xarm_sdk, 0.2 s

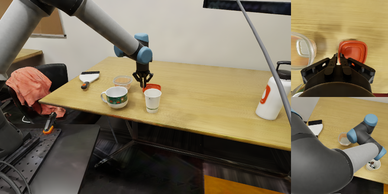R 547 -464 59, 3 -2 -100, -17 -99 2, 9. Camera -357 -517 518, 85 4 -52, 4 -100 0
arm.set_servo_cartesian([546.5, -464.4, 58.8, 178.9, -1.7, -9.5])
arm.set_gripper_position(86)

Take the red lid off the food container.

arm.set_servo_cartesian([533.4, -487.6, 41.2, 178.8, -1.9, -9.4])
arm.set_gripper_position(0)
